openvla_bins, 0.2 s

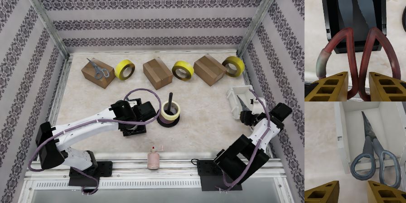R 465 67 926, 3 -17 99, 100 7 -2, 29. L -88 108 852, -3 20 98, 99 -10 6, 22. Camera 961, -1 -49 -87

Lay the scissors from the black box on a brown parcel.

136 131 129 129 131 131 80 128 128 128 128 128 128 0
